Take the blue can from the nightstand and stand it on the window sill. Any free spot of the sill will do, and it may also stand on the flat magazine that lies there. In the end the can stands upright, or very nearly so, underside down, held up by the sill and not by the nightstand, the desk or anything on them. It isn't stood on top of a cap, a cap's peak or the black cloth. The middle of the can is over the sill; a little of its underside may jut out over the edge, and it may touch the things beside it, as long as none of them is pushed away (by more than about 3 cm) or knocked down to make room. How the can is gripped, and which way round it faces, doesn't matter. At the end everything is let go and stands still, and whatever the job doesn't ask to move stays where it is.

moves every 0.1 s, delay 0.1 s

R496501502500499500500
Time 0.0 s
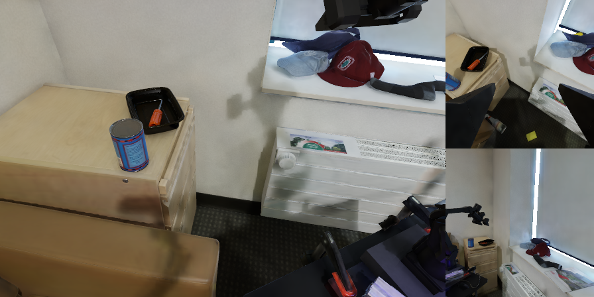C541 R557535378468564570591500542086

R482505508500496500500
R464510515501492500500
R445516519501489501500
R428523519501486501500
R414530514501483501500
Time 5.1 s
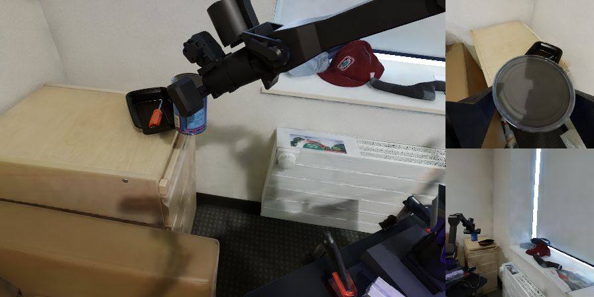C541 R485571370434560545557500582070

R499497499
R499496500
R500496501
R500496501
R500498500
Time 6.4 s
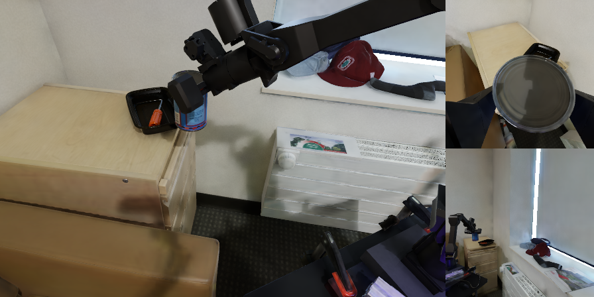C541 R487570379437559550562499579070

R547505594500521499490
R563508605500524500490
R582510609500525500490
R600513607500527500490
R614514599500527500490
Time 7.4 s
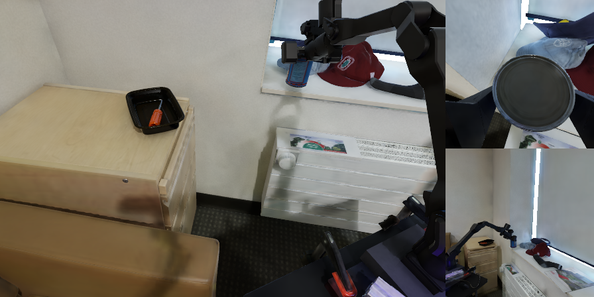C541 R581585462494560580600499508070

R547507511500508500490
R517502504
hold
hold
hold
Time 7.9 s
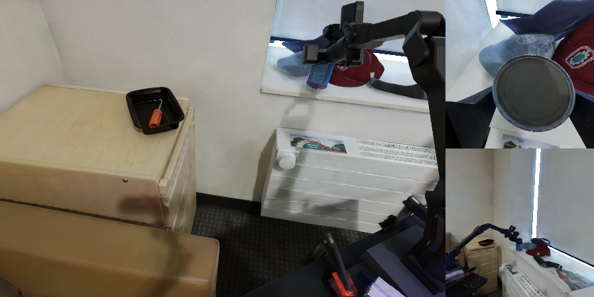C541 R593587465499560580600499501070

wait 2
R500502500
R500504500
R499505500
R500505500
R501506500
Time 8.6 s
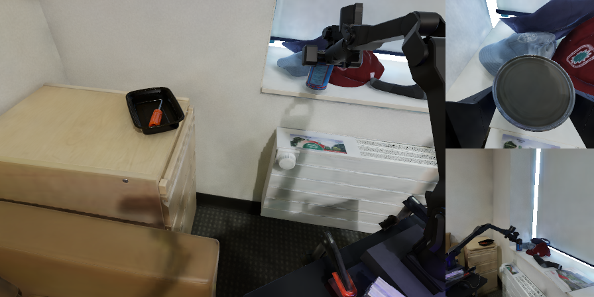C541 R592588465499560580600499501070

R500506500
R500505499
R500505499
R500504500
R500506500
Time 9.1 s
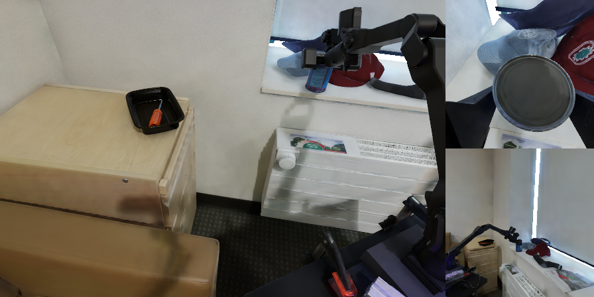C541 R592590465499560580600499501070

R500505500
R501508499
R501508499
R500510499
R500510499
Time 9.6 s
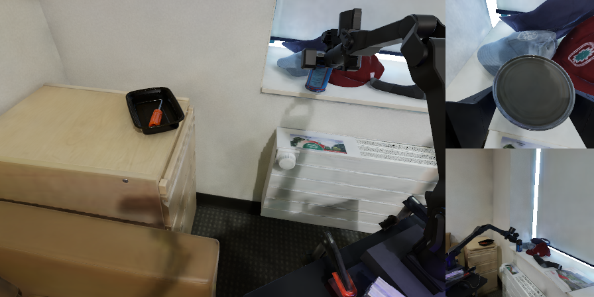C541 R592590465499558581600499501070

R501512498
R500513498
R500500500500500500490
R500500500
R500504500
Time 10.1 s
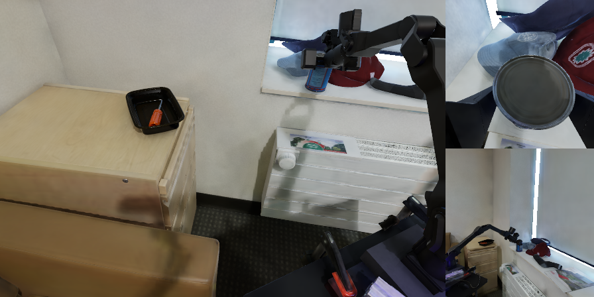C541 R593590465499558582600500502070

R500504499
R500504499499500500516
R500505498499500500516
R500504499499500500516
R500505499
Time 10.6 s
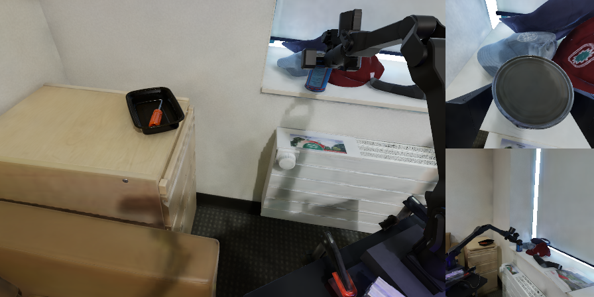C541 R593590465499558582600500501087

R500488482
R500472464
R501462454
R501460454
R501479472
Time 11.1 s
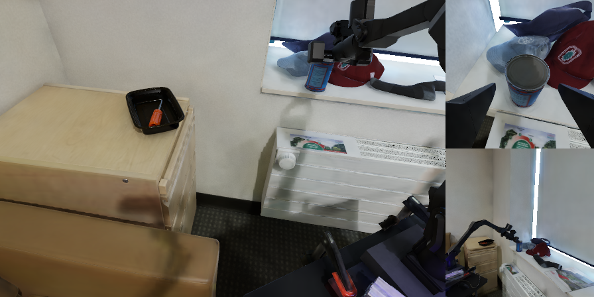C541 R593577450499558582600500502086

R500493491
R500502499
hold
hold
hold
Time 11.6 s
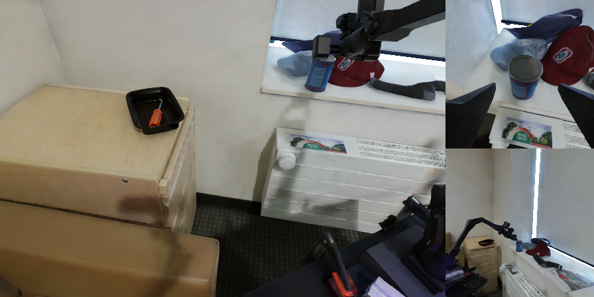C541 R593574448499558582600500502086

hold
hold
hold
hold
hold
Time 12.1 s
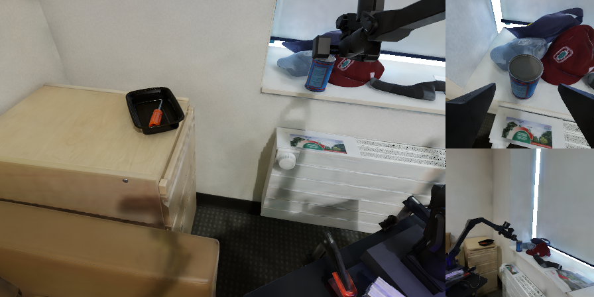C541 R593575448499558581600500502086

hold
hold
hold
hold
hold
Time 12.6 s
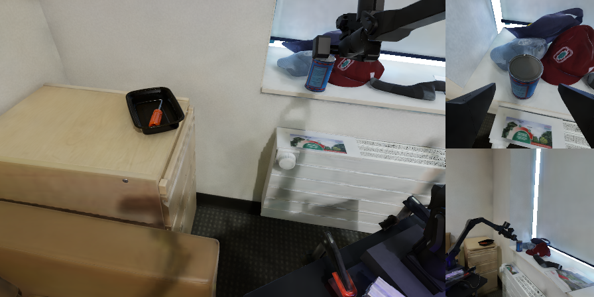C541 R593575448499558581600500502086

done
